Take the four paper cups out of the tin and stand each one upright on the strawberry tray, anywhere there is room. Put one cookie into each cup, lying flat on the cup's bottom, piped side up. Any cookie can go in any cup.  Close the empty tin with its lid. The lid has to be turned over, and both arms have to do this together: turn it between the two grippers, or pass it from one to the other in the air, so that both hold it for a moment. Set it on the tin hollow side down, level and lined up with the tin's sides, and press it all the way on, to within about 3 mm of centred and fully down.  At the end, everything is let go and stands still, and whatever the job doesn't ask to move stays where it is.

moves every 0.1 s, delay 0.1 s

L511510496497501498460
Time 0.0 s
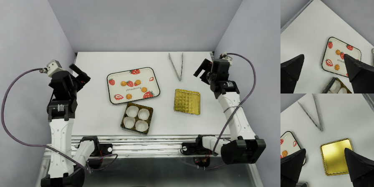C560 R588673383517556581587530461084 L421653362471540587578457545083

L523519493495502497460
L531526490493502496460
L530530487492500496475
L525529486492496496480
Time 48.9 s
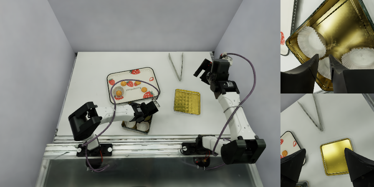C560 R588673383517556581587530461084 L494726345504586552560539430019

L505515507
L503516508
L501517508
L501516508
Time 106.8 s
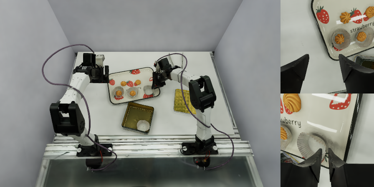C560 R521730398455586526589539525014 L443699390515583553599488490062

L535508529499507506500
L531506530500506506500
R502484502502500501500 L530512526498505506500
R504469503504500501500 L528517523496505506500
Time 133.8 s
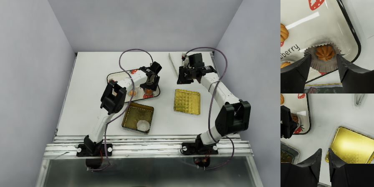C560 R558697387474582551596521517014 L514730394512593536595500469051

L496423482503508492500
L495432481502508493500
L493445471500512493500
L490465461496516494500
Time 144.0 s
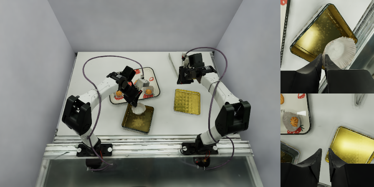C560 R558697387474582551596521517014 L493706352552585495552464423002

L485492532500493499498
L482491540501491499498
L485492533501492498498
L484494532501492498498
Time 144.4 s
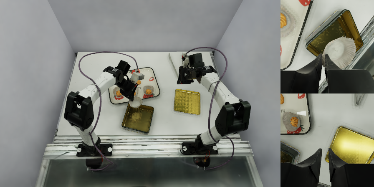C560 R558697387474582551596521517014 L488706361552586499560463429002

L485494532501492499498
L483494541502490498498
L486495533502492498498
L484496533501490499498
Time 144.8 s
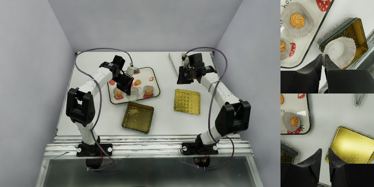C560 R558697387474582551596521517014 L482706373552585506568463436002

L485495535501490499498
L483494544502488498498
L485496534501490499498
L481498534501489499498
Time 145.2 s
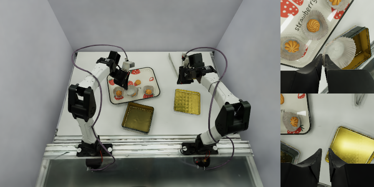C560 R558697387474582551596521517014 L477706383551585511573463443002

L482497536502489499498
L481496544502487499498
L484497535502489499498
L482499535502488499498
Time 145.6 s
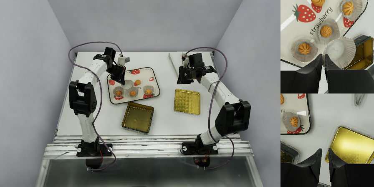C560 R558697387474582551596521517014 L472707393550585517579463451002

L481500536502488499498
L480499546503487499498
L483498539503489499498
L482506535501489500498
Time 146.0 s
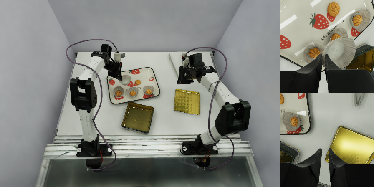C560 R558697387474582551596521517014 L467708403549585522584463460002

L483513532500490500498
L482517539500489500498
L484514531500491500498
L485518526500492500498
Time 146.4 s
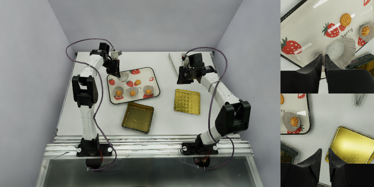C560 R558697387474582551596521517014 L463713410547585524586462467002

L489518520501493500498
L492518521502494500498
L492518521503495500498
L492514519503496500498
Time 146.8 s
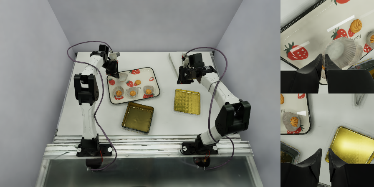C560 R558697387474582551596521517014 L460721414544586523589461475002

L492510516503497499498
L493507514504497499498
L494506513504498499498
L495507511504498499498
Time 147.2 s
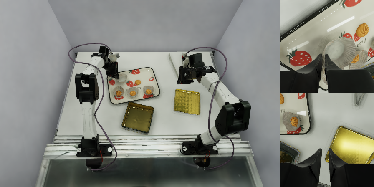C560 R558697387474582551596521517014 L459726416544587524589461477002

L496510508
L496513506
L495514505
L495512505
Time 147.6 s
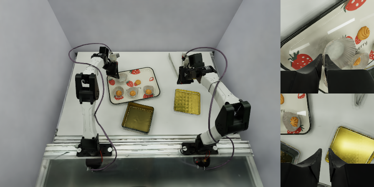C560 R558697387474582551596521517014 L459727418544586526589462476002

L495509504
L495506504
L495504504
L495504503
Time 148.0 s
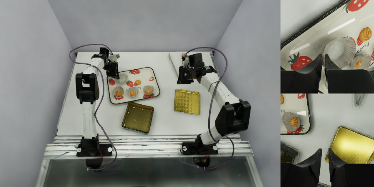C560 R558697387474582551596521517014 L459729418544586526589462476002

L495504503
L496504502
L498503502
hold
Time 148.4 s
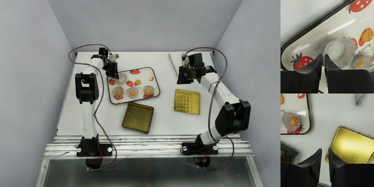C560 R558697387474582551596521517014 L458729418544586527589462477002

hold
hold
L501498500
L501498500
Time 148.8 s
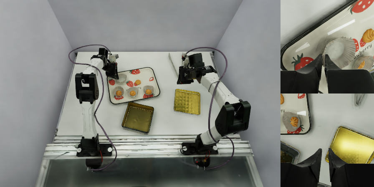C560 R558697387474582551596521517014 L458730419544586527590462477002

L501498500
hold
L501498500
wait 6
L501499500500500500514
L500499500500500500513
L500499500500500500512
hold
hold
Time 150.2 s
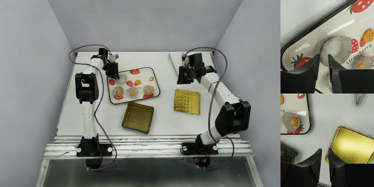C560 R558697387474582551596521517014 L458730419544586527589461477014

hold
L496479502502500500500
L493459504505500500500
L499441500507500502500
L505429496510500503500
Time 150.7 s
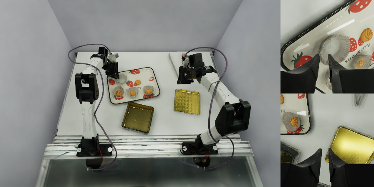C560 R558697387474582551596521517014 L458728419544586527589461477015

L518433490512500506500
L528440490514499509500
L538453489513499510500
L542474488512498512500
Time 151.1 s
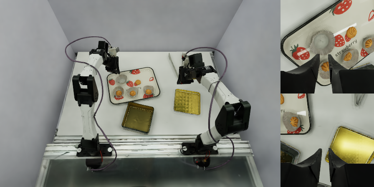C560 R558697387474582551596521517014 L463711417542584534590467473015

L538488492512496513500
L532492495512494513500
L530496500513494512500
L528498503514494512500
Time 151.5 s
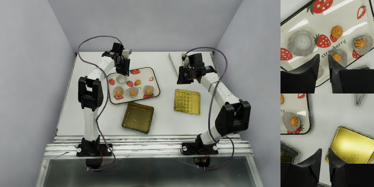C560 R558697387474582551596521517014 L478711412534587537592478469015

L525501503514494511500
L515497505512494508500
L510498507511494507500
L505499509510494506500
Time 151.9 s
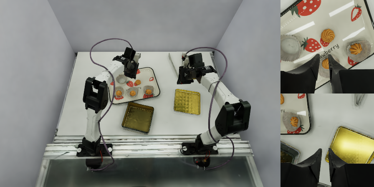C560 R558697387474582551596521517014 L488715409527587541593487467015

L505503508509494506500
L504506506508495506500
L507507504507496506500
L506508504506497505500
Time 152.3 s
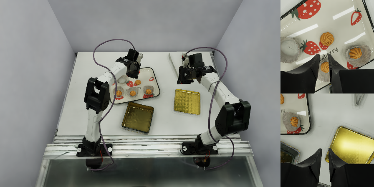C560 R558697387474582551596521517014 L491716410522586546595492469015

L503508505505496505500
L501511505504496505500
L501513504503496505500
L502515503503497505500
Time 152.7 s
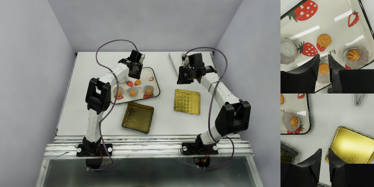C560 R558697387474582551596521517014 L493716410521585548595495469015

L501512503503497505500
L499509503503497504500
L497507504503497504500
L496507504503497503500
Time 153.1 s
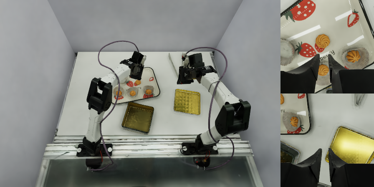C560 R558697387474582551596521517014 L495718409519585548595496469015

L496507504503497503500
L496507504503497503500
L497505504503497503500
L499502503502498502500
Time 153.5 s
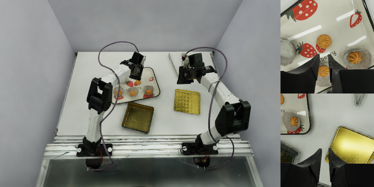C560 R558697387474582551596521517014 L494719410518585549595498470015

L500501502
hold
hold
hold
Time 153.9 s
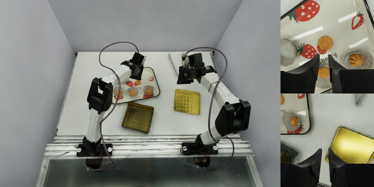C560 R558697387474582551596521517014 L494719411515585551596500472015

hold
hold
L501509502495506502540
L502518504490511504540
L503525505487515506531
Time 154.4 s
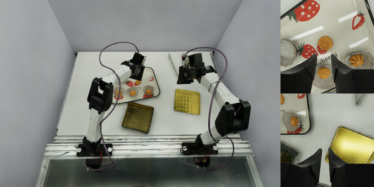C560 R558697387474582551596521517014 L494721411515585550596501471040

L502524502486516506505
L497514496488513504500
L495506496492510502500
L495502498495507501500
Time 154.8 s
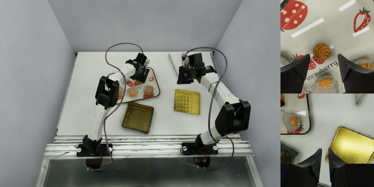C560 R558697387474582551596521517014 L496730413515591539592502461057

L498501500497505500500
L500501501498504499500
L499502501498504499500
L500501502498503499500
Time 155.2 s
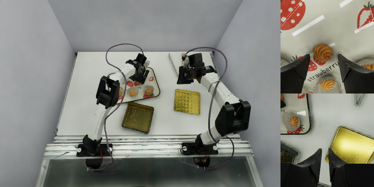C560 R558697387474582551596521517014 L495733412514592536591502458057

L500502503499503499500
L500504503499503498500
L499504502499503498500
L499504502499503498500
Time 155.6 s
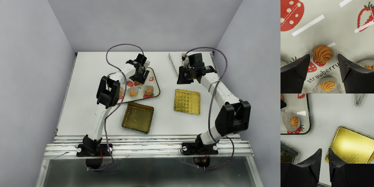C560 R558697387474582551596521517014 L496734413515592535590502457057

L499504502
L498504501
L498504500
L498504500
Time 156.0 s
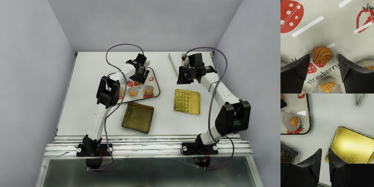C560 R558697387474582551596521517014 L496734413516592536590501456057

L498504500
L498503499
L498503499
L498503499
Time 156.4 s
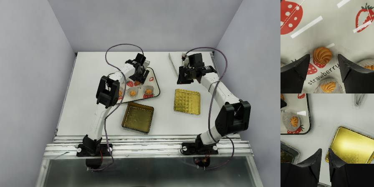C560 R558697387474582551596521517014 L496734413518592535589500455057

L498503499499499501470
L498503499499499501470
L498503499499499501479
L498503498499499501486
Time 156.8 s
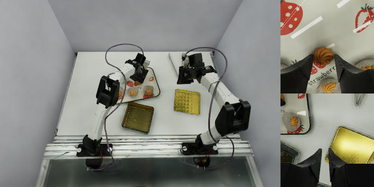C560 R558697387474582551596521517014 L496734414518592535589500454043

L498503498499499501486
L498503498499499501486
L498503498
L498503498
L498503498
L498503498
L498503498
L498503498
L498503498
L498503498
L499481499501499500490
L500459501503499499490
L499440501504499498490
L498422502506499497490
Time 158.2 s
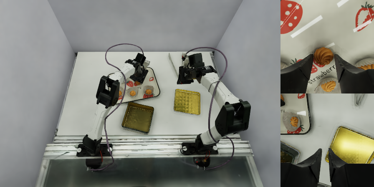C560 R558697387474582551596521517015 L496734413518592534589500454043

L484429504506496497490
L468441503505494498490
L461451501504493499490
L456460503504492499490
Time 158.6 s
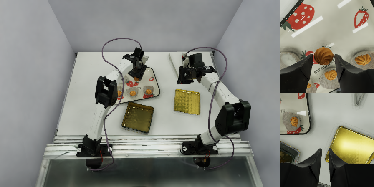C560 R558697387474582551596521517015 L494724415518592535590500456043

L458468502504493499490
L463475501503494499490
L476473503505496498490
L483472506507497497490
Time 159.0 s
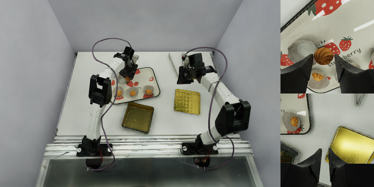C560 R558697387474582551596521517015 L478724415512594532593500464043

L488471506507498497490
L488472506507498497490
L491470506508498498490
L490471506507498498490
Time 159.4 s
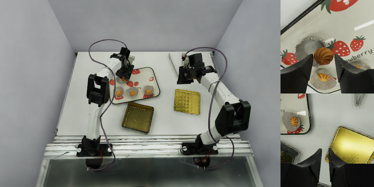C560 R558697387474582551596521517015 L471727415510595531595500468043

L491471505507498498490
L491473504506498498490
L492474503506498498490
L491476502505498499490
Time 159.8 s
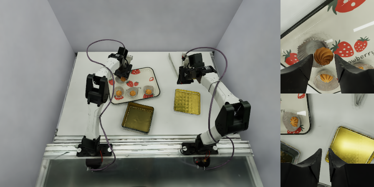C560 R558697387474582551596521517015 L469727416511594532595499469043

L490477502505498499490
L491476502505498500490
L493476501505498500490
L495476500504499500490
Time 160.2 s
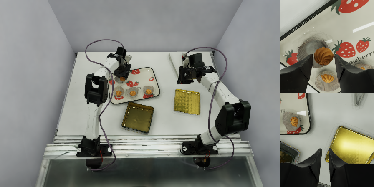C560 R558697387474582551596521517015 L468727417512594532595499470043

L495476500504499500490
L495476500505499500490
L496476500504499500490
L496477500504499500490
L499478502504499500490
L501481501504500500490
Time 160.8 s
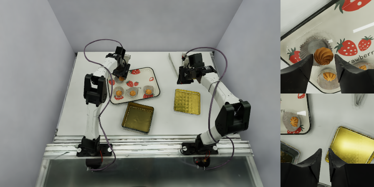C560 R558697387474582551596521517015 L466725417511594533596499471043

L503487501
L503494500
L503501500
L501504500
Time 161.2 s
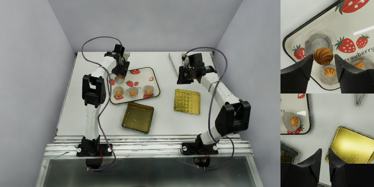C560 R558697387474582551596521517015 L465720417511592537596500472043

L501504500
L501504501
L501504500
L501504501
L501504501
L501503501
L501503501
L501503500
L501503501
L501503501
L501503501
L501503501
L498503501
L494503502
L492503502
L490502503
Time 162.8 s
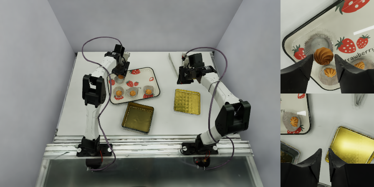C560 R558697387474582551596521517015 L465721417510593536596500471043

L489503503
L489503503
L491503502
L495503501
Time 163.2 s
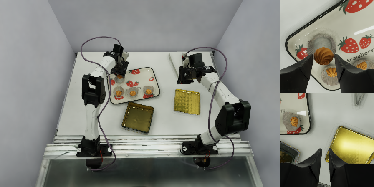C560 R558697387474582551596521517015 L463721418510593536596501472043

L498503500
L499503500
L498503500
L498503500
L498503500
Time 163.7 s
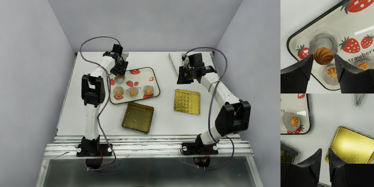C560 R558697387474582551596521517015 L462721418510593537596501471043

L499503500
L501503500
L501503499
L501503498
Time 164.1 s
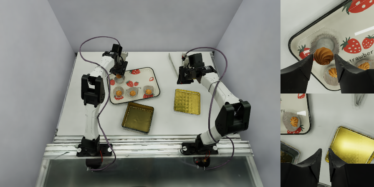C560 R558697387474582551596521517015 L462721418510592537596501471043

L501503498
L501501499
hold
hold
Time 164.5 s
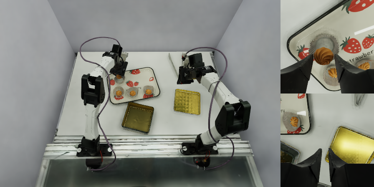C560 R558697387474582551596521517015 L462722418510593536596501471043

L500507500
L500513501
L500518501
L500514501
L500512502
L500509503
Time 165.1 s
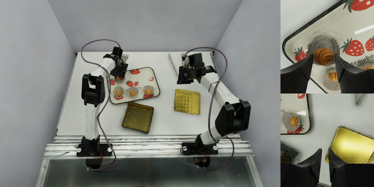C560 R558697387474582551596521517015 L462726417510593535596501471043

L500508503
L500509502
L500510501
L500510501
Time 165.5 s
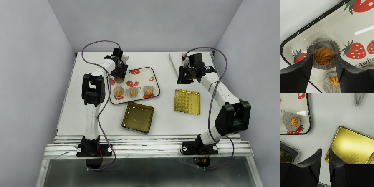C560 R558697387474582551596521517015 L462729418510593536596501471043

L500508501
L500504502
L499502501
hold
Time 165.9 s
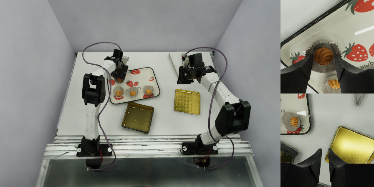C560 R558697387474582551596521517015 L462731418510593536596501471043

hold
hold
hold
hold
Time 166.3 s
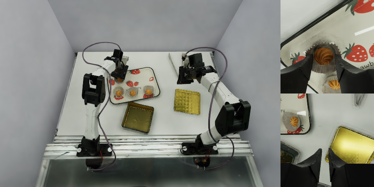C560 R558697387474582551596521517015 L462731418510593536596501471043

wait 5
L501499500500500500514
hold
hold
L500499500500500500496
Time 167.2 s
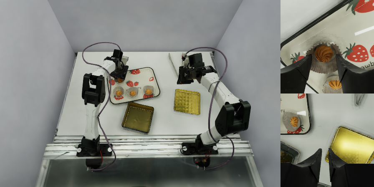C560 R558697387474582551596521517015 L462731418510593536596501471048

hold
hold
hold
hold
